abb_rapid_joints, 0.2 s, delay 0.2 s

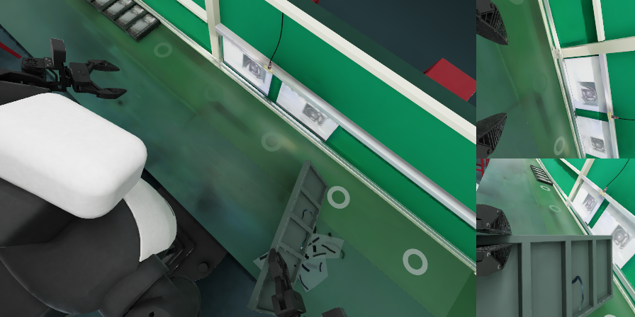R joints 79 -41 -60 -123 -83 44 44, 195 -361 227, 52 68 -52, 14 -67 -73, 12. L joints 32 7 59 -141 1 44 -77, 275 433 259, 76 -33 -56, -40 -92 0, 92. Camera 187 -214 968, 20 19 -96, 68 -74 0
T_ROB_R: MoveAbsJ [79.3,-40.7,-60.0,-123.4,-82.5,43.5,44.1], vmax, fine, tool0;
T_ROB_R: g_MoveTo 12.2;
T_ROB_L: MoveAbsJ [31.6,6.8,59.5,-140.8,0.6,44.4,-77.5], vmax, fine, tool0;
T_ROB_L: g_MoveTo 92.4;

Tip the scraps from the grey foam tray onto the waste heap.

T_ROB_R: MoveAbsJ [66.9,-37.4,-53.0,-103.3,-86.4,52.0,56.3], vmax, fine, tool0;
T_ROB_R: g_MoveTo 0.0;
